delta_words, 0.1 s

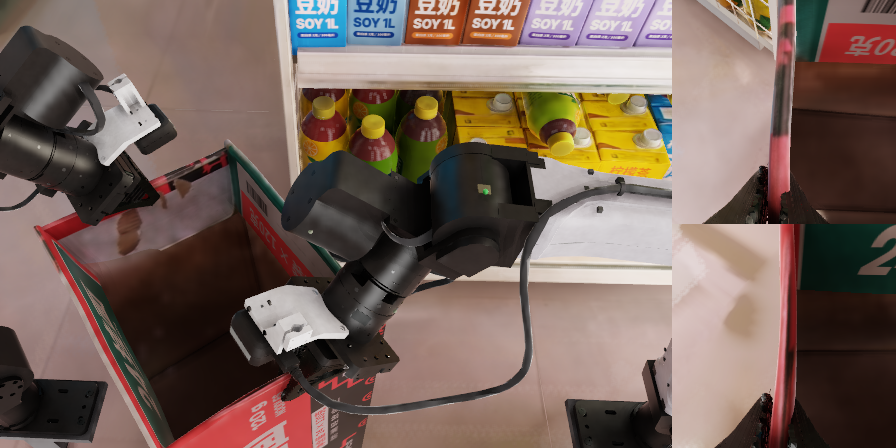R -41 522 206, -56 73 -39, -56 2 83, 9. L -215 527 435, 46 83 32, 59 -1 -81, 7. Camera 925, 0 80 60, 100 0 0

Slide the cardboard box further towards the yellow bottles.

R left 36 up 9 near 3 tipaway 1 cw 10 tipleft 1 close 9 L right 8 up 11 away 16 tipaway 2 cw 10 tipright 3 close 7
